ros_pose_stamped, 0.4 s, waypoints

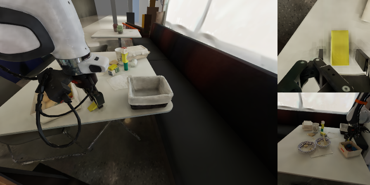R 387 -244 15, 0 0 -100, 43 90 0, 61. Camera 191 -487 329, 70 18 -69, 27 -96 3
pose: {position: {x: 0.3867, y: -0.2438, z: 0.0149}, orientation: {x: -0.223, y: -0.975, z: -0.002, w: 0.001}}
gripper: {position: 0.0608}

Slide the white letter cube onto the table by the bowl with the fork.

pose: {position: {x: 0.5217, y: -0.2467, z: 0.1091}, orientation: {x: -0.224, y: -0.975, z: -0.002, w: 0.000}}
gripper: {position: 0.0598}
